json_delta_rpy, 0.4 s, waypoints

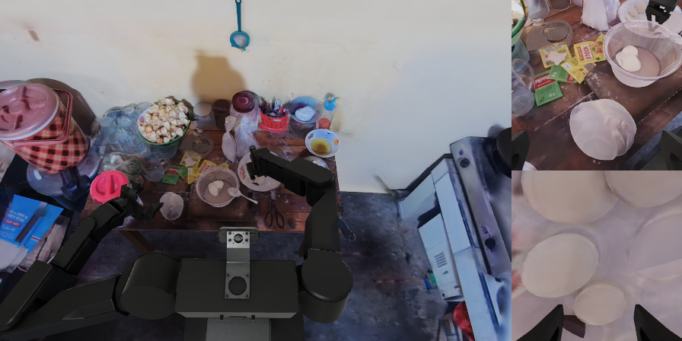R 543 -59 28, 0 1 -100, 34 -94 -1, 53. L 341 331 228, 66 -49 -57, -59 -80 0, 99. Camera -131 -30 1219, 51 -1 -86, 1 -100 1

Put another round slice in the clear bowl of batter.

{"right": {"position": {"x": -0.5, "y": -0.6, "z": -7.1}, "rotation": {"roll": 0.3, "pitch": -0.6, "yaw": -0.2}, "grip": 0.54}, "left": {"position": {"x": -0.1, "y": -0.1, "z": -0.1}}}
